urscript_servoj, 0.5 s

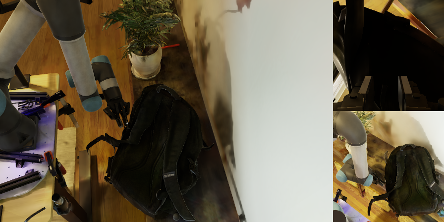R joints -165 -40 133 -178 -149 -117, 399 28 398, 18 -84 -51, 76 45 -47, 21. Camera 469 -583 1333, 11 56 -82, 98 -20 0
servoj([-2.8765, -0.6960, 2.3208, -3.1053, -2.6055, -2.0404])
rq_move(191)

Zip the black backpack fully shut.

servoj([-2.8848, -0.6870, 2.3257, -3.1265, -2.6070, -2.0536])
rq_move(190)
